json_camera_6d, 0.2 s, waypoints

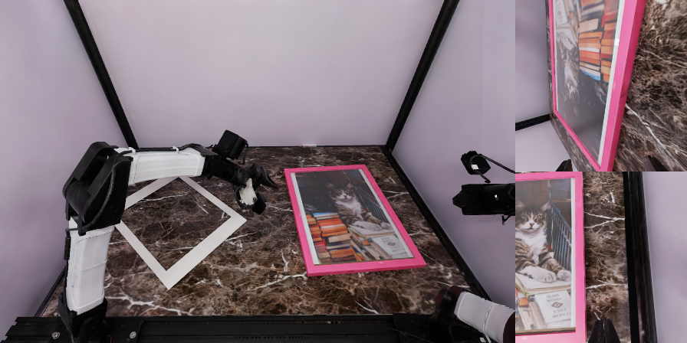R 501 73 616, 0 16 99, 100 -1 0, 0. L 34 65 753, 79 44 43, -60 70 38, 52. Camera 671, -1 -75 -66
{"right": {"position": [0.501, 0.073, 0.616], "rotation": [-0.006, -0.987, 0.162, 1.000, -0.006, 0.002], "gripper": 0.000}, "left": {"position": [0.034, 0.065, 0.753], "rotation": [0.134, 0.559, -0.818, -0.600, 0.703, 0.382], "gripper": 0.052}}

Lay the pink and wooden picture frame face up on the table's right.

{"right": {"position": [0.501, 0.073, 0.616], "rotation": [-0.007, -0.987, 0.161, 1.000, -0.007, 0.002], "gripper": 0.000}, "left": {"position": [0.039, 0.050, 0.755], "rotation": [0.124, 0.606, -0.786, -0.585, 0.684, 0.435], "gripper": 0.054}}
